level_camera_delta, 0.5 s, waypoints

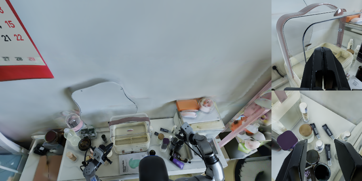R 260 874 384, -51 65 57, 75 2 66, 37. L -148 813 291, 59 1 81, 81 1 -59, 0. Camera 1107, -1 76 65, 100 1 0

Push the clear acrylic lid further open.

R484554528450503458499 L539492544500502499500
